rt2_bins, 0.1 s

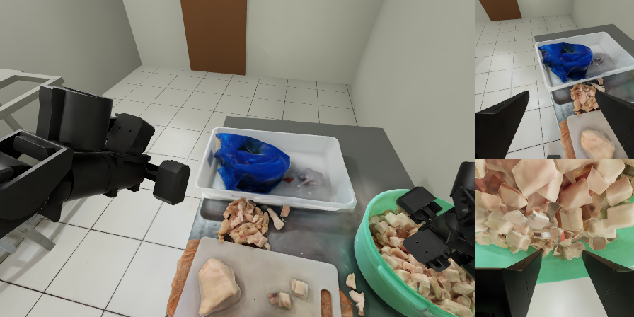R 533 -347 139, 48 -32 -82, 65 75 9, 53. L 354 223 293, 78 -2 -63, -1 -100 1, 86. Camera 143 -25 605, 65 28 -71, 40 -92 0

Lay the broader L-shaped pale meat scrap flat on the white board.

0 120 134 134 126 130 128 103 128 128 128 128 128 128 0
